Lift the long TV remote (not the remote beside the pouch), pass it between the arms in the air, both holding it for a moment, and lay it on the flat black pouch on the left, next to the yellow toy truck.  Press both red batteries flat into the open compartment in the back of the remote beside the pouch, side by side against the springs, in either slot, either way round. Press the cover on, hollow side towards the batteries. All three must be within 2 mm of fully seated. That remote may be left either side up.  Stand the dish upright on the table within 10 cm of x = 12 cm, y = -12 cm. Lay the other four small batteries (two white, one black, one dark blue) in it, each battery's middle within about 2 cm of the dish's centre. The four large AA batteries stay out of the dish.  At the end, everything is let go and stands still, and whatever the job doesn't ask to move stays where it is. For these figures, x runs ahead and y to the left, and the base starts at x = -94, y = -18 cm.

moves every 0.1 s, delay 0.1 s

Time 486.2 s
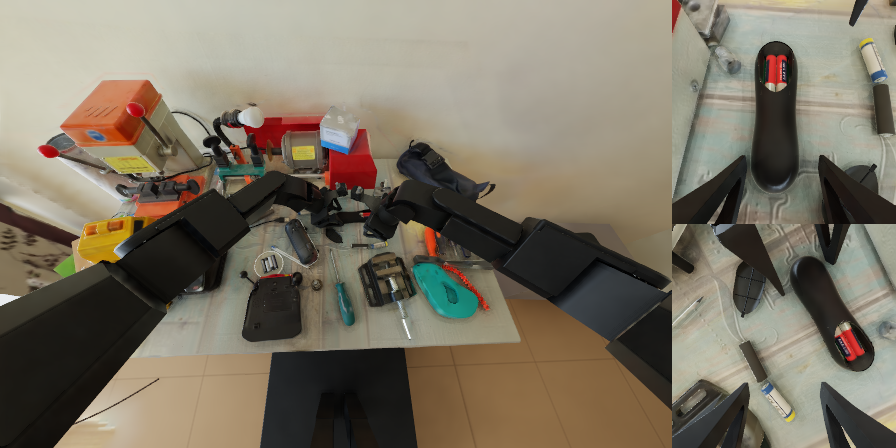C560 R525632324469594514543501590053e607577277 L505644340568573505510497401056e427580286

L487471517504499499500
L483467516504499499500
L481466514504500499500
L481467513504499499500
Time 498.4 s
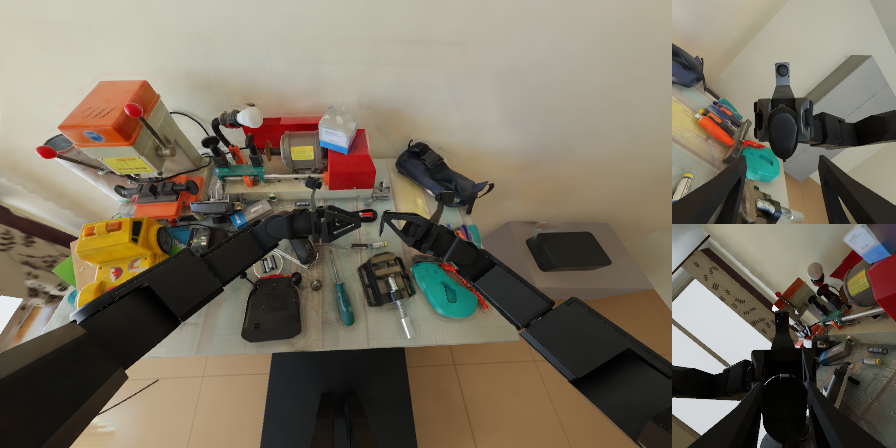C560 R528601315409479534507575565033e614589242 L515604313599489502493426433056e415590264

R496492507 L512503493
R498494507 L509503493
R501494507 L506503493
R501494507 L505504494
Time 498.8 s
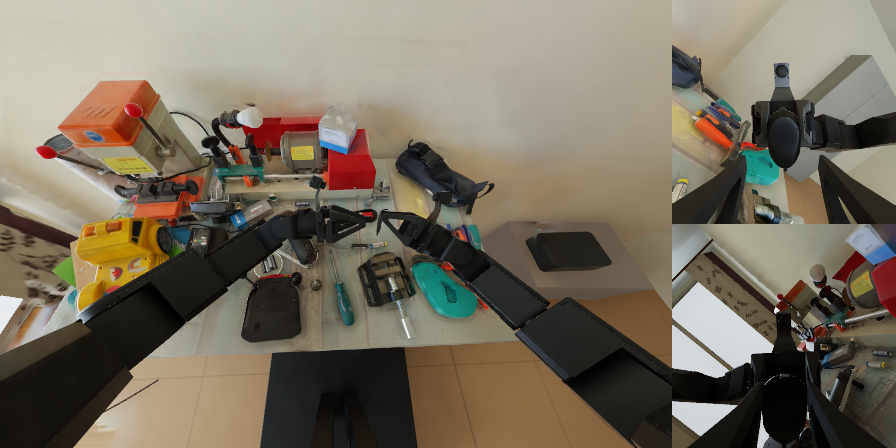C560 R526600315409477535506575565033e613590242 L517603313599489501493427432056e416591264

R501494507 L505504494
R501494507 L504505494
R501495506 L504504494
R501495505 L502504496
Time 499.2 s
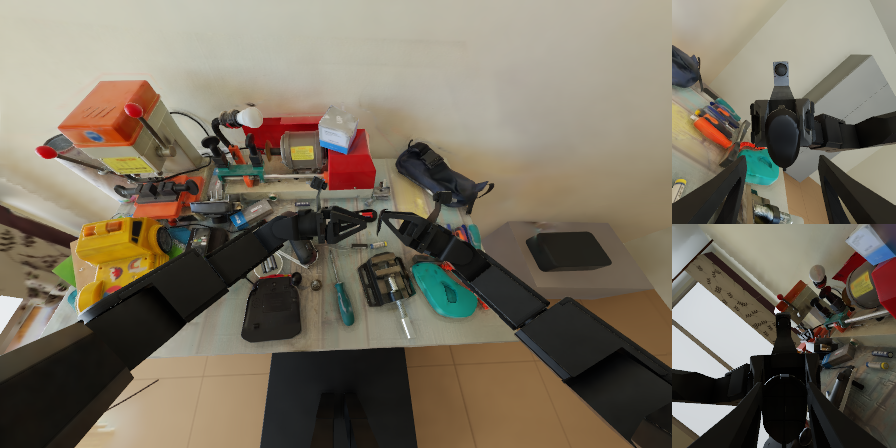C560 R526600315409477535506575565033e613590242 L518604312599489501493426433056e417591264

R500496504 L501501498
R500497502
R500498501
hold
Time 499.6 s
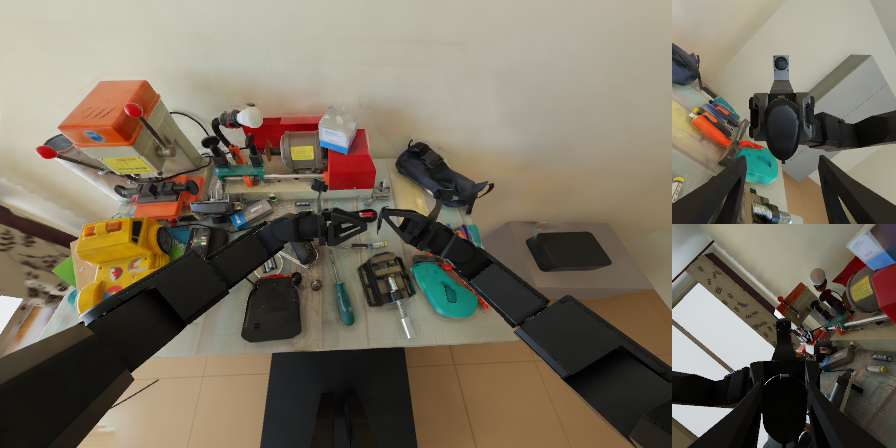C560 R526599316409477535506575566033e613590243 L518604311599489501493426433056e417592263

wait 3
L507498501500501501500
L512497502499501502500
L512493502500502502500
L510492502
L507492505
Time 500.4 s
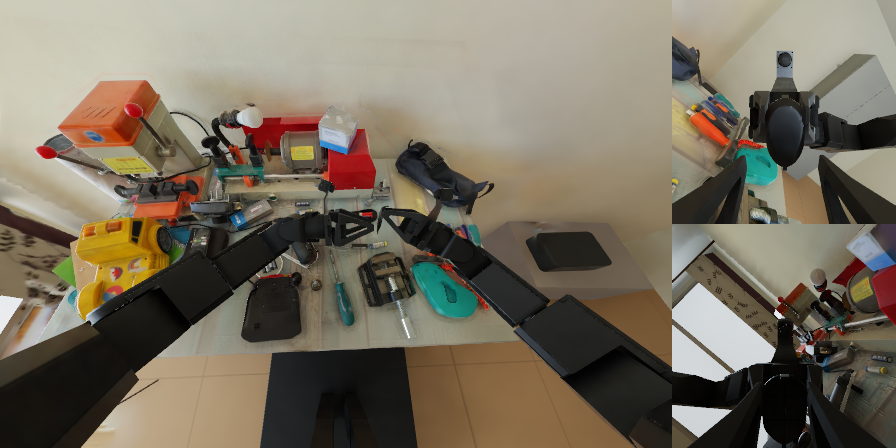C560 R526599316409477535506575566033e613590243 L522604311600491501494424435056e419592264

L508492506501501500500
L506494504
L505494504
L506495504
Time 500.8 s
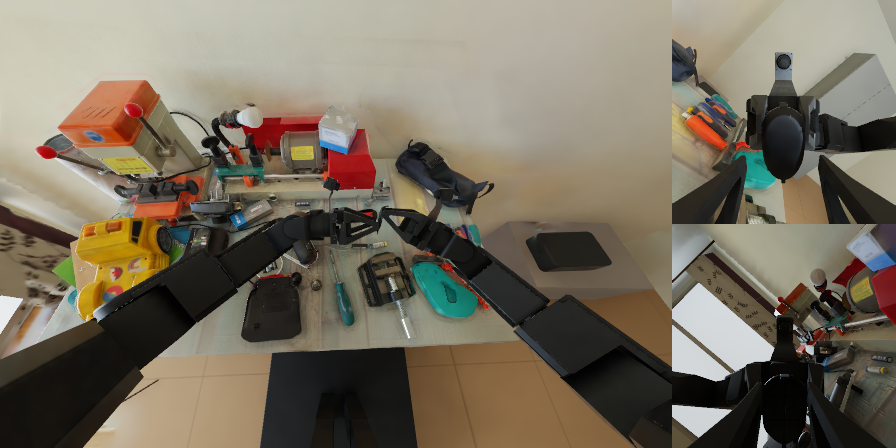C560 R526599316409477535506575566033e613590243 L525604311600492500494424435056e420592265

L507495504
L504495504
L501496505
L499496505
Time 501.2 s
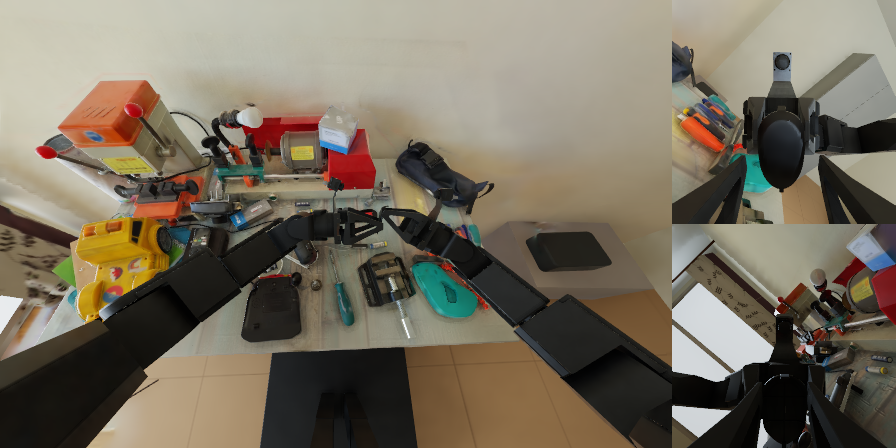C560 R526599316409477535506575566033e613590243 L527603311600491500493424435056e421593265

L499497505
L499497505
L499497505
L499498504
L499500502
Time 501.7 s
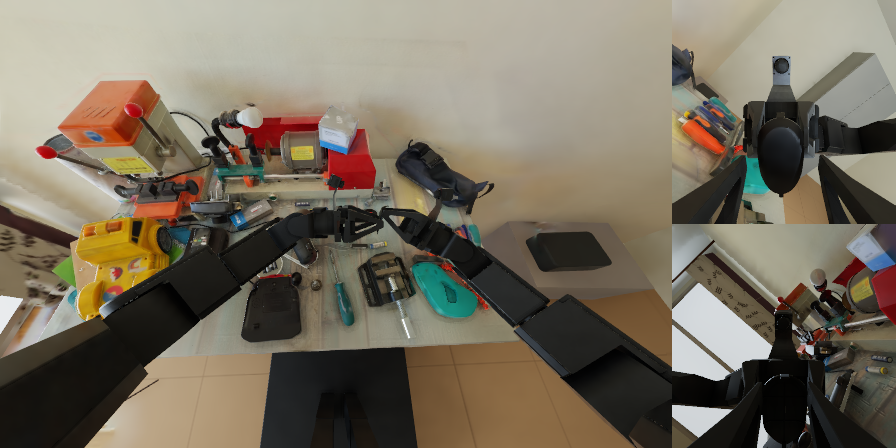C560 R526599317409477535506575566033e613590243 L527602312600491500493425434056e421592266

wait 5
L499501500500500500495
L500500500500500500495
L500500500500500500492
L500500500500500500492
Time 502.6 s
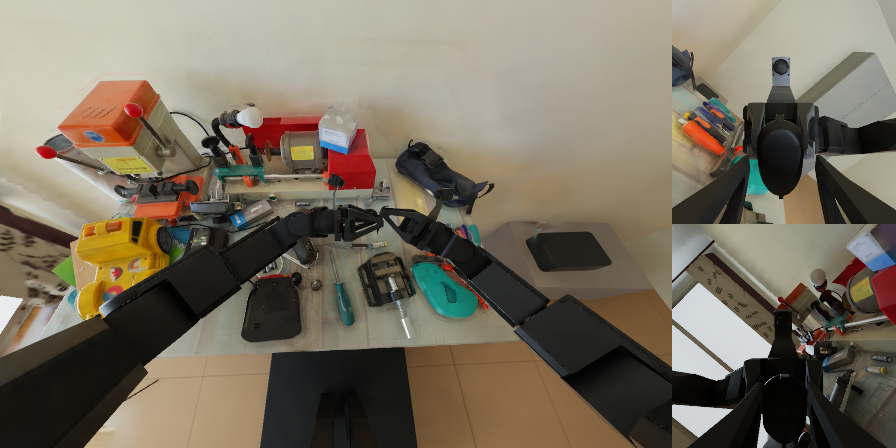C560 R526599317409477535506575566033e613590243 L527602312600491499493425434050e421592267

L500500500500500500492
L500500500500500500492
L500500500500500500492
L500500500500500500492
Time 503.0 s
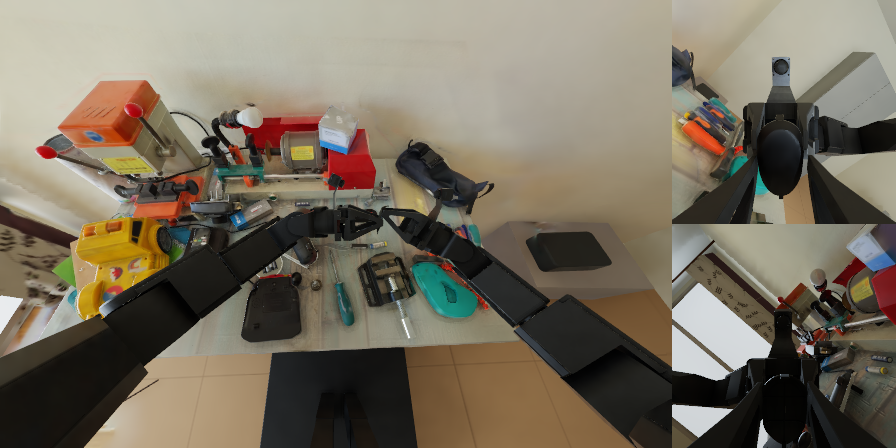C560 R526599316409477535506575566033e613590243 L527602312600492499493425434037e421592267

L500500500500500500492
L500500500500500500492
L500500500500500500495
L500500500500500500495
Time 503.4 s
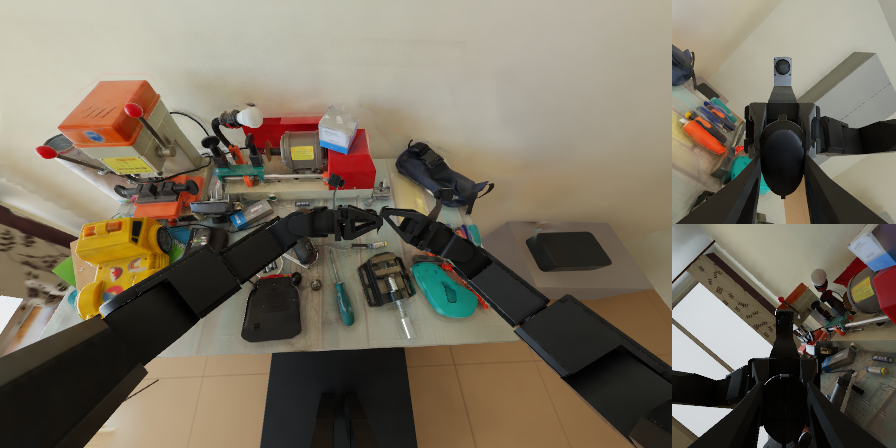C560 R526599316409476535506574566033e613590243 L527602313600492500494425434033e421592267

R500501500499500500517 L500500500500500500506
R500501500499500500517
R500500499500500500511
hold
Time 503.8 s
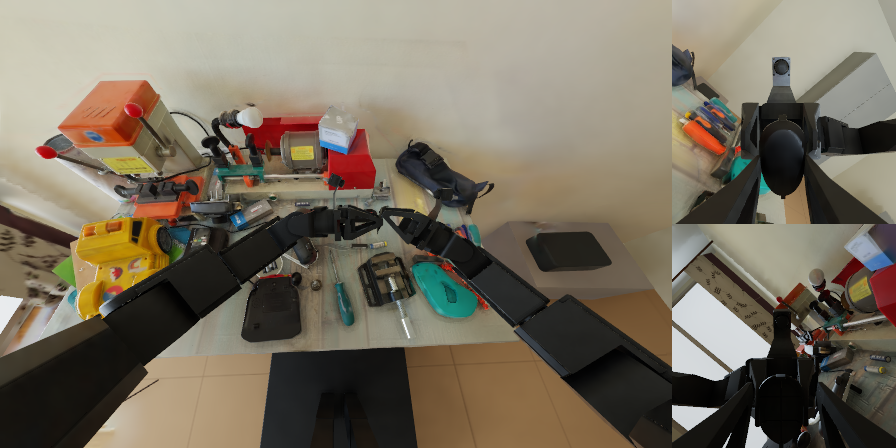C560 R526599317409477535507575566048e613590243 L527602312600492500494425434033e421592267

hold
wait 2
R511503494
R523506489
R536511493
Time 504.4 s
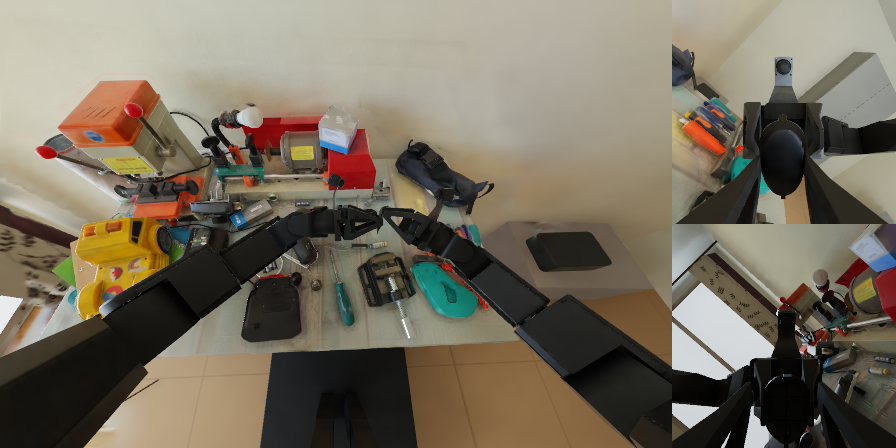C560 R527598315409475534505574567049e614590242 L527602313600492500494425434033e421592267

R543515496498502498500
R542515500498502497500
R540514502497501497500 L493502501500501501500
R541513505497501498500 L486503503501501502500
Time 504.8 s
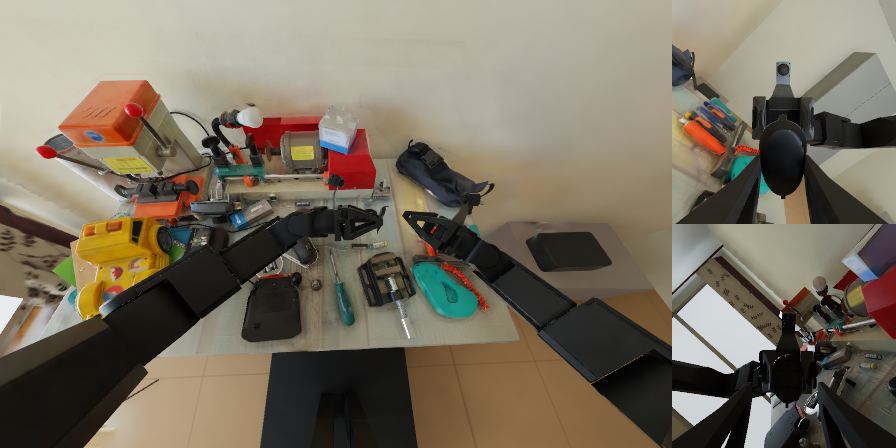C560 R542599314410473534504573568049e620585241 L527602312600492499493425434033e421592267

R539513507498502497500 L481505506501500503500
R537510510499502497500 L485512510504501509500
R537507508 L494515513507503515500
R524508506498501497500 L500515516509505517500
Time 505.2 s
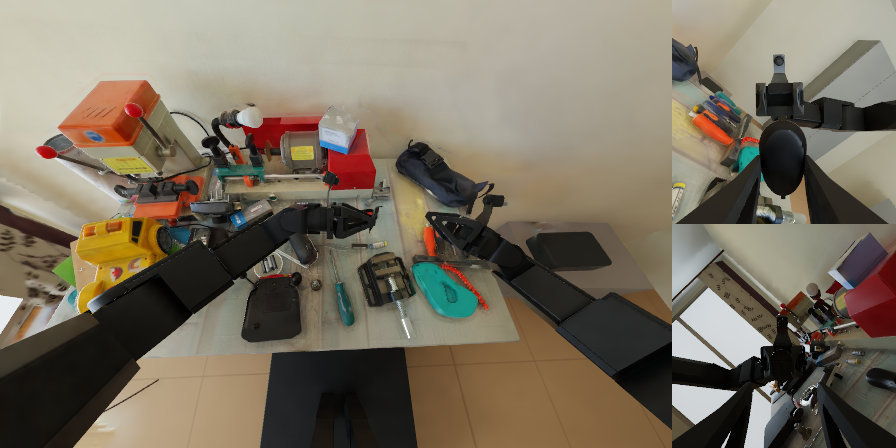C560 R555601316410473534504574567049e624580243 L523604314600500495497428431033e419589269

R512507504498501497500 L500514516509505516500
R503504501 L500518516508504516500
R502502502 L501517514508504516500
R503502503 L504516515508504516500
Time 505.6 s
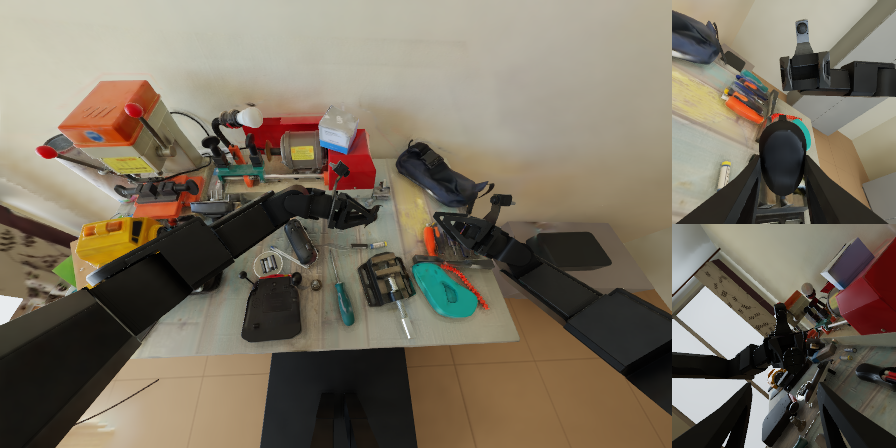C560 R559602316409475535505575566049e626578244 L522610319596525490507438422033e419584277

R502502502 L507512514508505515500
R502502502e498503497 L508512514508505515500
Re498503496 L506514514508505515500
R502500501 L505515514508505515500
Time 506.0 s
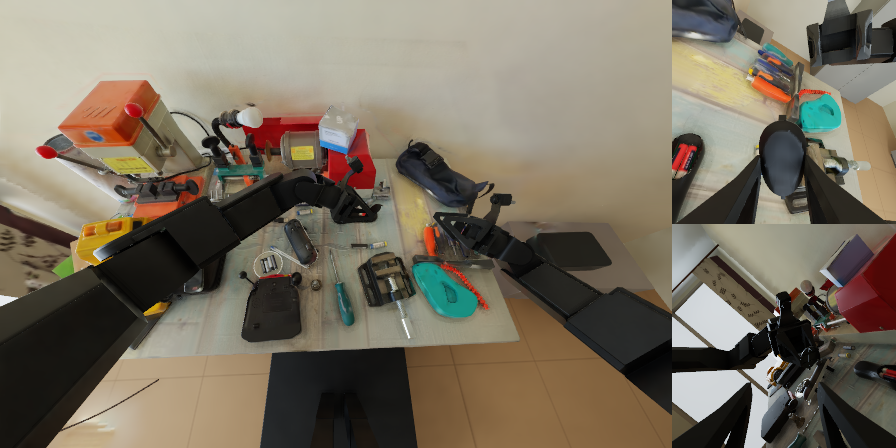C560 R560602317409477534506574567049e626578244 L524615325587548487514451414033e422578285

R499503498 L505515514508505516500
R499503498 L506514514508505516500
R499503498 L507513514508505515500e521493515
R499502498 L506514514507505515500e522493514
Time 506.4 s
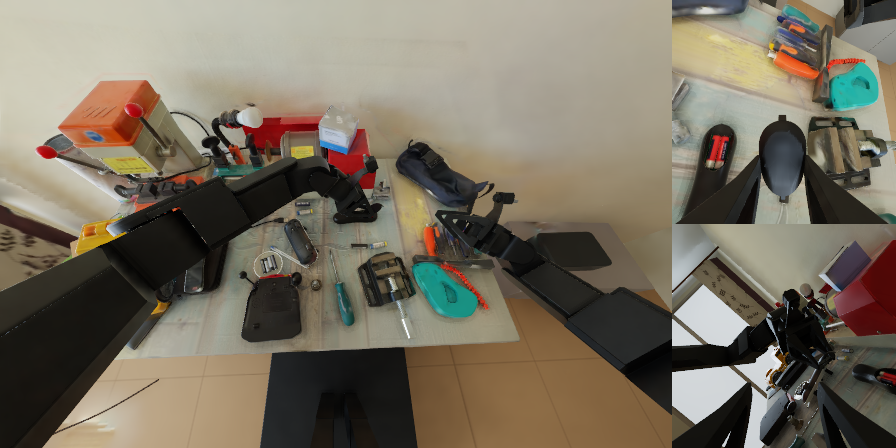C560 R560602317409477535506574567049e626578244 L524621330572568489517467407033e428574293

L507513513507504514500
L505513515508504516500
L505513514508505516500
L506514514508505515500
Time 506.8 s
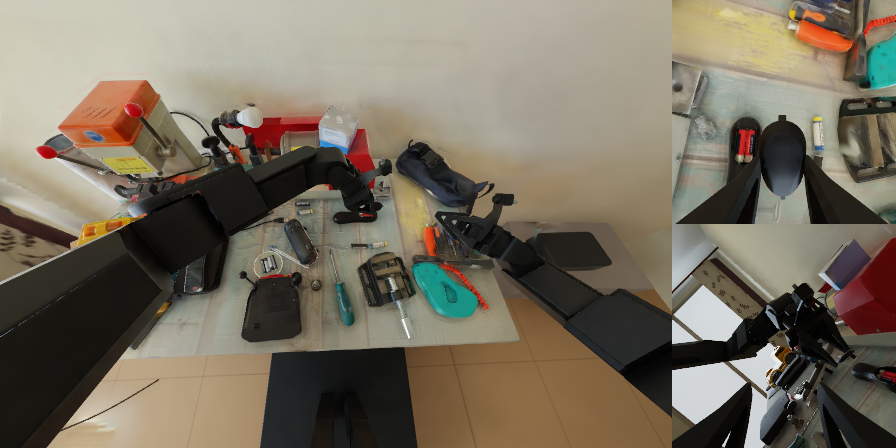C560 R560602317409477535506574566049e626578244 L526625336554584493516482403033e436570299

L506514514508505515500
L504516513508505516500
L503516511508504516500
L503516506504502510500
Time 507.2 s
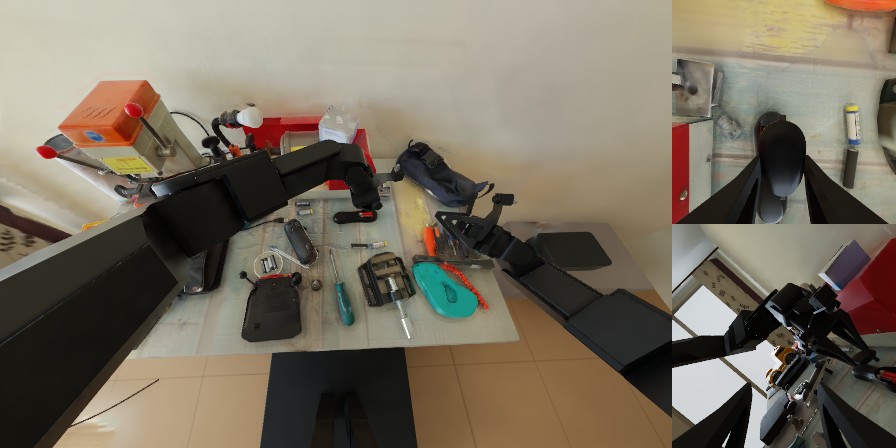C560 R560602317409476535506574566049e626578244 L527631341534594501511497401033e445565304

L502515502500501503500
L498515503
L497513502
L501511500
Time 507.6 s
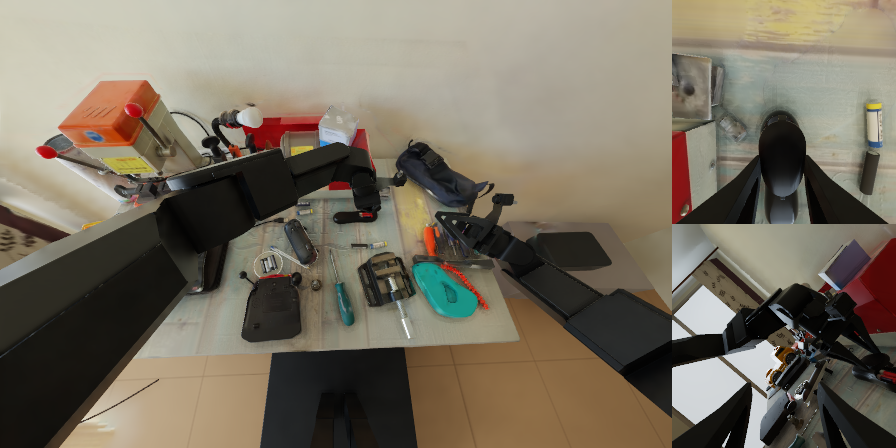C560 R560602317409476535506574566049e625578244 L527635343528596502509500400033e450564305

Re498504496 L503511498
Re497504496 L503512498
L501512498
L501509497
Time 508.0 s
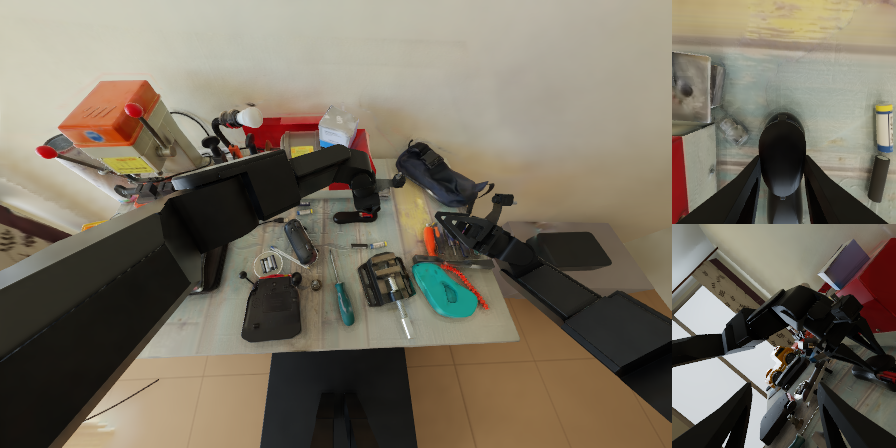C560 R560602317409476535506575566049e625579243 L527637344529596503509500400033e452564305

L501507497
L502505496
L502505496
L502505496
L502505496
